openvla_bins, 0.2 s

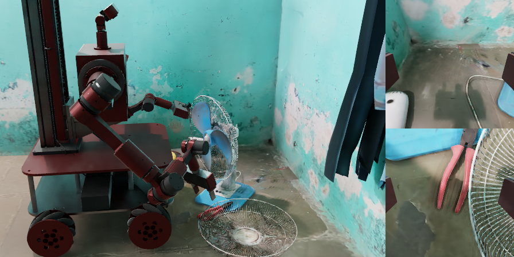R 55 297 1897, 29 77 57, 73 21 -65, 92. L 28 -72 2326, 92 32 23, 12 34 -93, 92. Camera 1051, 0 -94 -34

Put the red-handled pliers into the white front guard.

122 139 129 123 136 131 254 128 128 128 128 128 128 254
